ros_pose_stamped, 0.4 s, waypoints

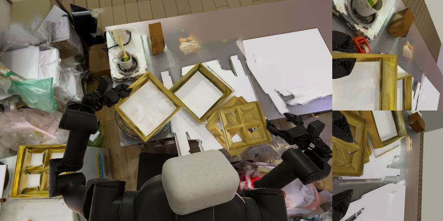R 374 -447 197, 75 31 -59, 37 -93 -2, 92. L 478 272 195, 56 -53 -64, -69 -73 0, 8. Camera 155 69 1102, 23 1 -97, 5 -100 0
right_pose: {position: {x: 0.3744, y: -0.4469, z: 0.1975}, orientation: {x: -0.876, y: -0.162, z: -0.444, w: 0.094}}
right_gripper: {position: 0.0924}
left_pose: {position: {x: 0.4776, y: 0.2717, z: 0.1946}, orientation: {x: 0.843, y: -0.334, z: 0.393, w: 0.157}}
left_gripper: {position: 0.0078}

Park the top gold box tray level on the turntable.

left_pose: {position: {x: 0.4657, y: 0.2998, z: 0.1885}, orientation: {x: 0.843, y: -0.331, z: 0.393, w: 0.158}}
left_gripper: {position: 0.0000}
